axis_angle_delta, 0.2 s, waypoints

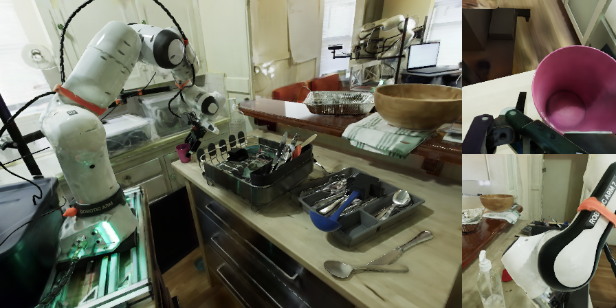R 312 417 44, -68 -2 -74, -3 100 -1, 84. Camera 179 -651 515, 30 85 -43, 92 -38 -10

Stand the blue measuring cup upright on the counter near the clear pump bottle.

position: 0.1 0.0 0.0; rotation: -0.01 -0.98 -0.21 0.2; gripper: 8.4
